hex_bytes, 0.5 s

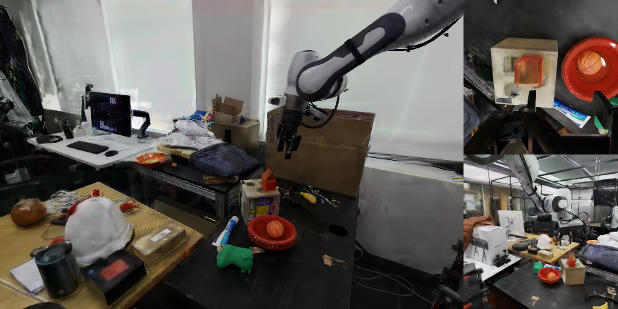R 196 287 784, -8 99 8, 20 10 -98, 64. Camera 604, 0 35 94, 100 -1 0

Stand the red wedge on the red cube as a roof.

7F67ED8078017EE7EF45D
